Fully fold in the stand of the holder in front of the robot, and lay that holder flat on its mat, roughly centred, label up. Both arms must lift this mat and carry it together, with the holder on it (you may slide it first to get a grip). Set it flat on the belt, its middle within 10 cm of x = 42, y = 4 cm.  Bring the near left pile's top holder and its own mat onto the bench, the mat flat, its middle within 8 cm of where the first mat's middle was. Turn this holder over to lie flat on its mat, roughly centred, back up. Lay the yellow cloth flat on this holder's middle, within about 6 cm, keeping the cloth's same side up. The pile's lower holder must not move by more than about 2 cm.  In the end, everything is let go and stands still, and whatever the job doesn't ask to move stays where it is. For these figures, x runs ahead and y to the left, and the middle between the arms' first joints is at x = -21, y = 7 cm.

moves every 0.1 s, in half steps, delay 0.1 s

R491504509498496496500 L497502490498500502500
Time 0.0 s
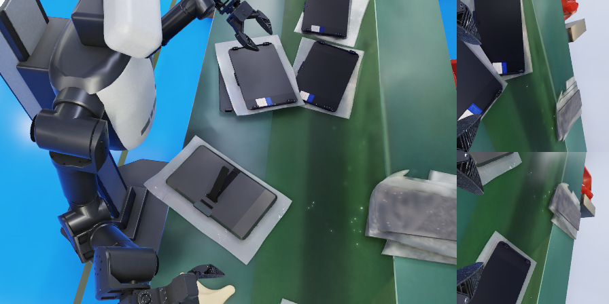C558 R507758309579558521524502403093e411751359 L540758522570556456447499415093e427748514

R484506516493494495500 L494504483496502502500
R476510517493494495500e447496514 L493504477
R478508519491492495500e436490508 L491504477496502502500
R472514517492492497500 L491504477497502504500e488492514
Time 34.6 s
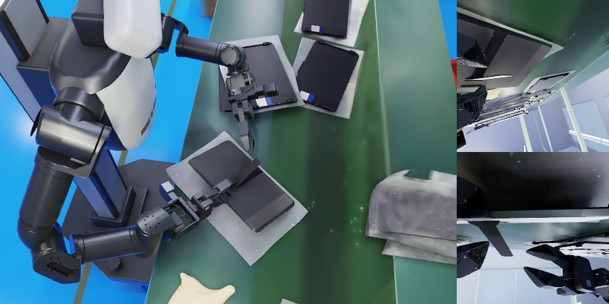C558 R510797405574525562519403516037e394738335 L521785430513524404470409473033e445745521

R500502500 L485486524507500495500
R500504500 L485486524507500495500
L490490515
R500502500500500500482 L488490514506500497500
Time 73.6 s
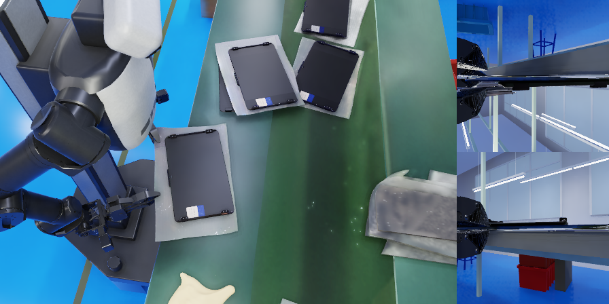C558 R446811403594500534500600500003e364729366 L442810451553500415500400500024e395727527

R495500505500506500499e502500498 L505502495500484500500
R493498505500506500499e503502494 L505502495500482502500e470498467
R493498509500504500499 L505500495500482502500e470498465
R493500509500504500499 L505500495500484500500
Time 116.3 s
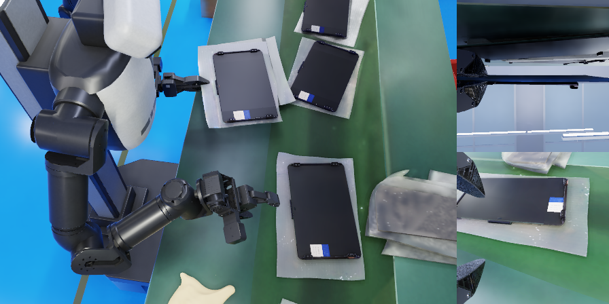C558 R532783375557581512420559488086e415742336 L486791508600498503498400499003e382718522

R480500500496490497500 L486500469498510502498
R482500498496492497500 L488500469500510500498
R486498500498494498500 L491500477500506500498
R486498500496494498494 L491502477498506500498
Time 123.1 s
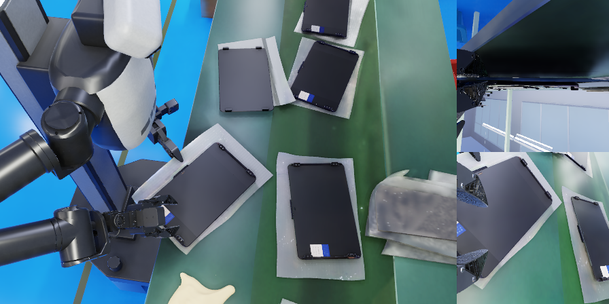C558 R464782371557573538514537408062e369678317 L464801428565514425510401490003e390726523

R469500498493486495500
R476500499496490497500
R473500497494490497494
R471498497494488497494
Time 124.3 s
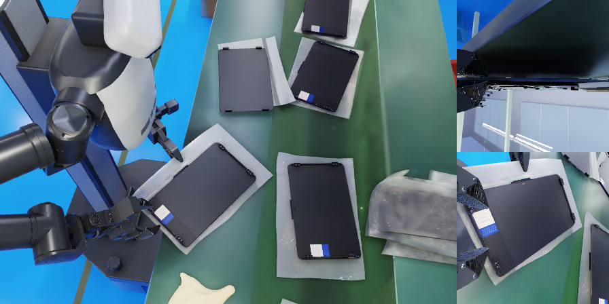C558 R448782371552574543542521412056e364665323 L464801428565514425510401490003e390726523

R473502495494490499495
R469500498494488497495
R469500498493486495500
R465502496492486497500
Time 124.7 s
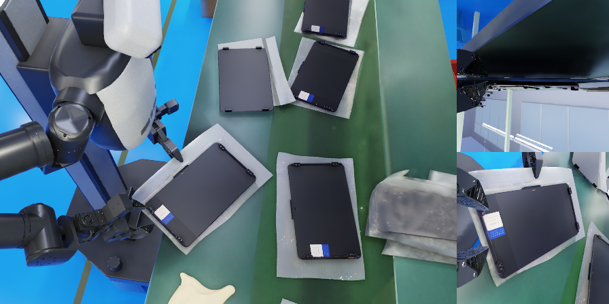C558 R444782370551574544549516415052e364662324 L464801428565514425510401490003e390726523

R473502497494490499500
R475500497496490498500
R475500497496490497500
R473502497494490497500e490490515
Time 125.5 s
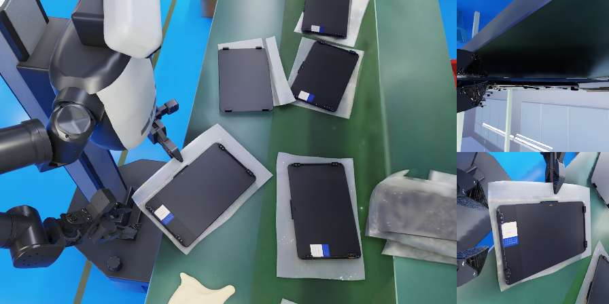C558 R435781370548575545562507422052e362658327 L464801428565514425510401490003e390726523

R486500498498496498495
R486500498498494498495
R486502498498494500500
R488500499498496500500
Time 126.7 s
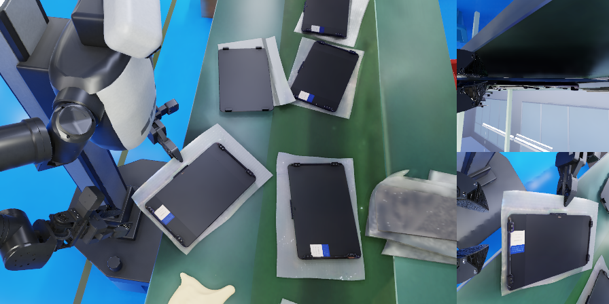C558 R428781369545576546570501429047e362655329 L464801428565514425510401490003e390726523

R490500499498496498500
R492500499
R496500498
hold
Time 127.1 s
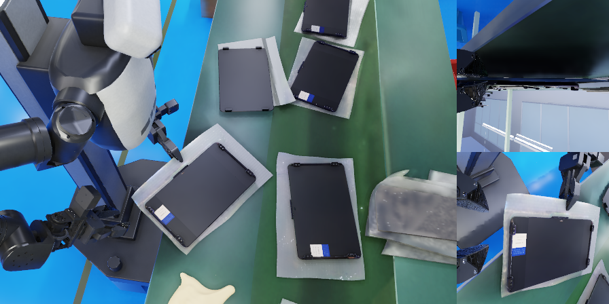C558 R427781369545576546572500430047e362655329 L464801428565514425510401490003e390726524

hold
hold
L500502498509506511515
L500504496519510522515
L502498498521510524525
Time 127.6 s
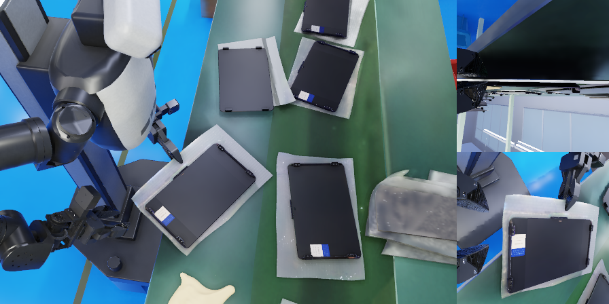C558 R427781369545576546571500430047e362655329 L464803427559528424520404480016e391724527

L506496497519510522518
L507498495519510522525
L507502493519510524517
L509498491517510524524
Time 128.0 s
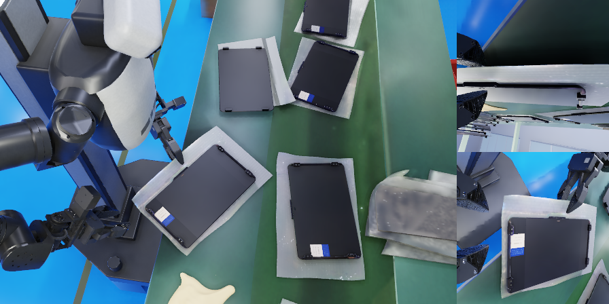C558 R427781369545576546571500430047e362654329 L464804426548547426534412466040e393723531

L513494488517508522517
L517494488517508522524e513520490
L516494484517508524517
L520496483517506524525
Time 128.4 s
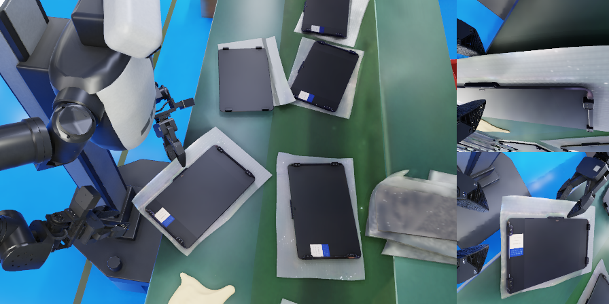C558 R427781369545576546571500430047e362654329 L464805424532565431547426452065e397726530

L520498481515506524518
L512500484515506524515
L509504489515506524508
L500502500508504517500
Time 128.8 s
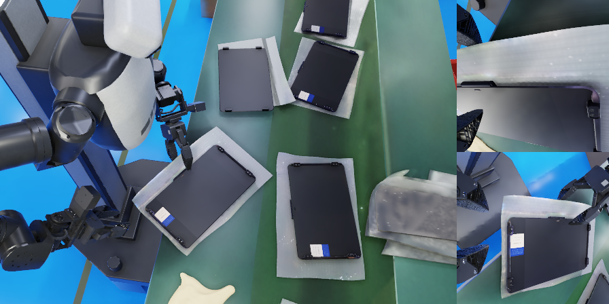C558 R427781369545576546571500430047e362654329 L465806421514577438557443441085e401733526

L493500513503500508500
L488504516
L486504518
L485502522
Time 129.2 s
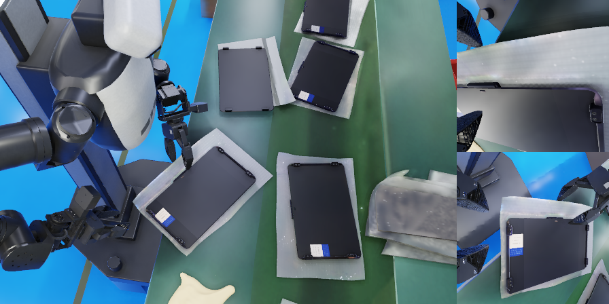C558 R427781369545576546571500430047e362654329 L463806423512578439559445441086e402733526

L483502524
L484482520500500498500
L488464518495500493500
L495462513486496482484
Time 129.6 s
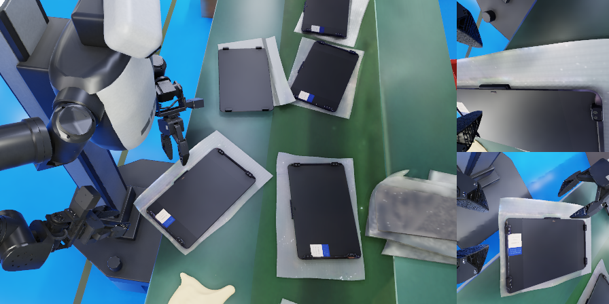C558 R427781369545576546571500430047e362654329 L461800426516575436556439444085e399727531

L499476512481494476484
L495486513481496474475
L497492512481496474482
L495496513481494474478e472468505
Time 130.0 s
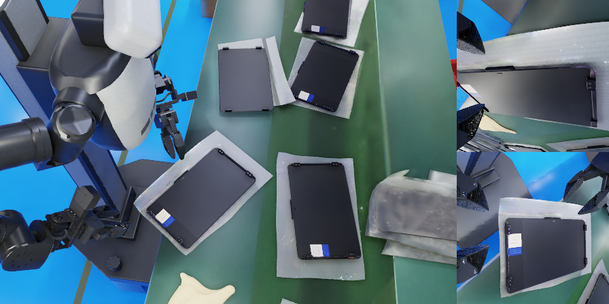C558 R427781369545576546571500430047e362654329 L462795426531560426545423455062e395720535

L495496511481492474484e471476495
L495496507481490474480
L496498502483488474486
L492504497488486483487
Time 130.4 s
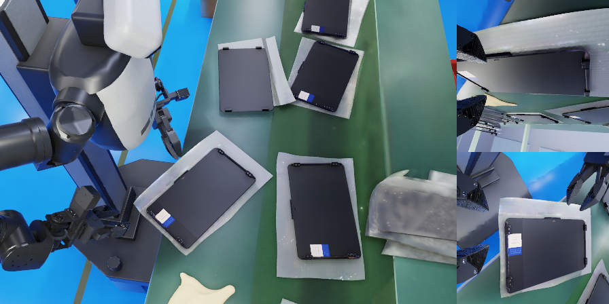C558 R427781369545576546571500430047e362654329 L462792426548539421528408472039e389716533

L491506495495486491492
L493504495497488490495
L493502495495488491500
L494506497497490494500
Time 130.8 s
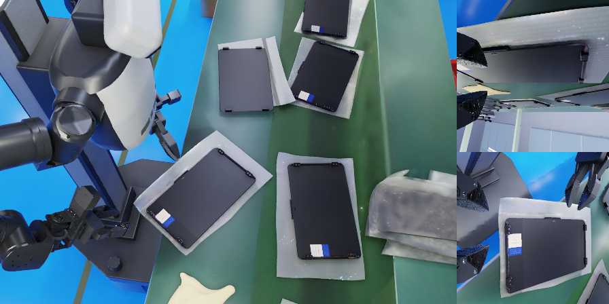C558 R427781369545576546571500430047e362654329 L462792425557532424523405477033e384716527

L493506495498490496500
L495504495500490496500
L493506493500490498500
L493504495500488496500
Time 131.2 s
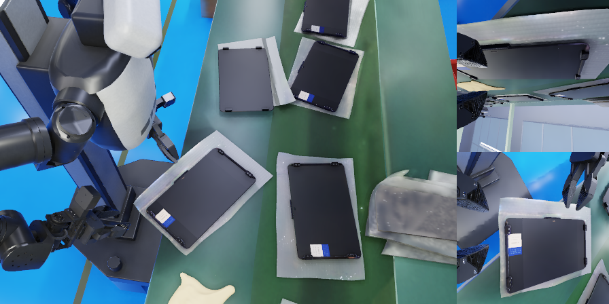C558 R427781369545576546571500430047e362654329 L462792423564529428520404480033e380716522

L493506495500488496500
L491506493500490496500
L493504495500492496500
L496506498
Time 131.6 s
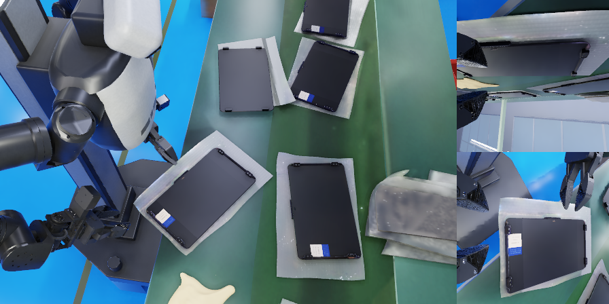C558 R427781369545576546571500430047e362654329 L461792422569526432518403482033e378716517

L496506500
L498504502
L498504504
L498504504
L498504504
L498504502
hold
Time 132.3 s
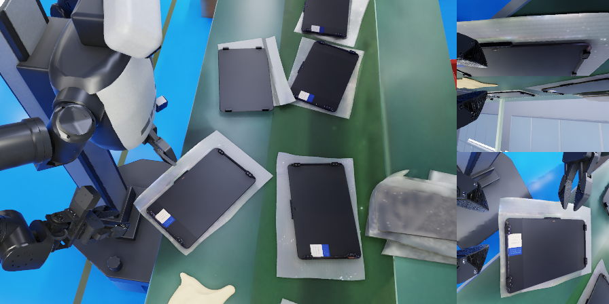C558 R427781369545576546571500430047e362655329 L460792422569526432519403482033e377716516

hold
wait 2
R505510505
R511520511498498500500
R516522514
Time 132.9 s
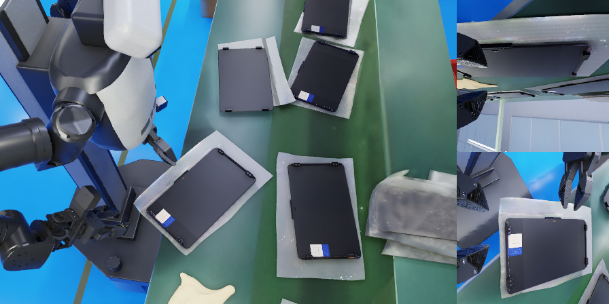C558 R427784370544577546572500430047e362657327 L460793422569526432519404482033e377716516

R518520518
R518522516
R518522516
R514516512
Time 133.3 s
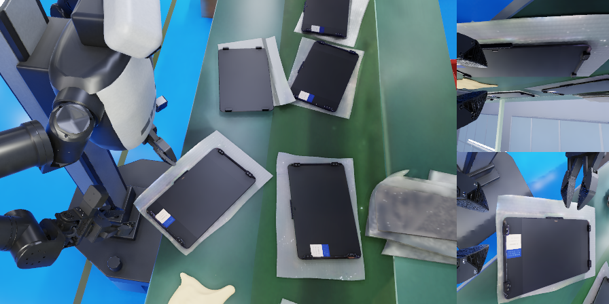C558 R430788373545577546572500431047e363663324 L460793422569526432519404482033e377716516

R514516512
R514522512500498500500
R516522514
R516522514
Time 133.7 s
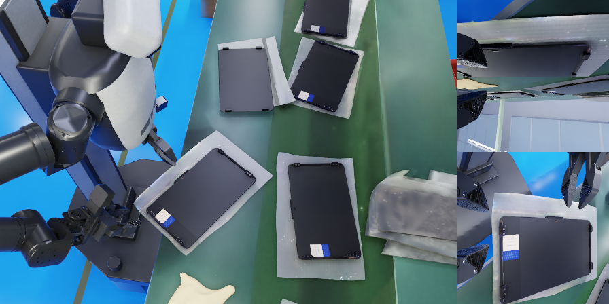C558 R432792375544577546573500431047e364668322 L460793422569526432519404482033e377716516

R516522514
R516524514e501538494
R514518512e500532498
R514518512502498500500
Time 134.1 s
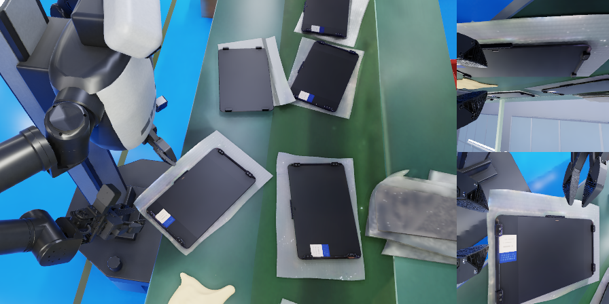C558 R435796378544577546572500431047e366674320 L460793422569526432519404482033e377716516

R514518512
R513520510
R513518510
R511516509
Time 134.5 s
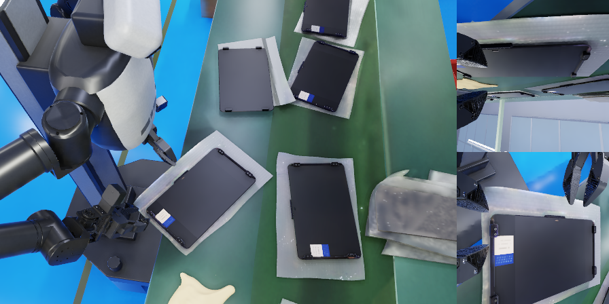C558 R437800380544577547573500432047e367680318 L460793422569526432519404482033e377716516

R511514509
R507508505
R506508503
R504510503
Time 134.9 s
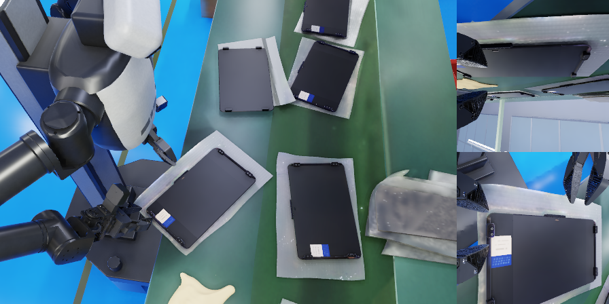C558 R439802381544576547573500432047e369683317 L460793422569526432519404482033e377716516

R507510505
R507510505
R507508505
R506508503
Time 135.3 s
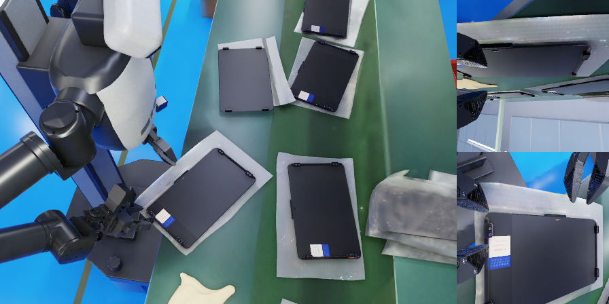C558 R439804382544577547573500432047e369685317 L460793422569526432519404482033e377716516

R504506503
R504508503
R504508503
R506508503
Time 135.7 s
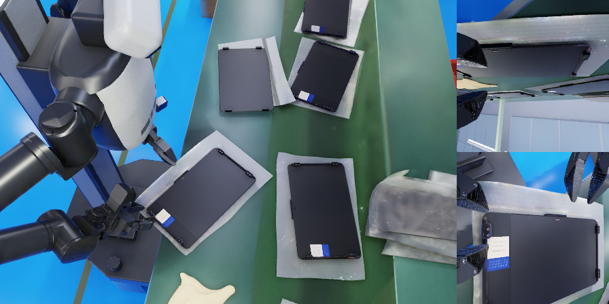C558 R440805383544576547573500432047e369688317 L460793422569526432519404482033e377716516

R506508503e495512507
R506508503e495512507
R504508503
R504508503
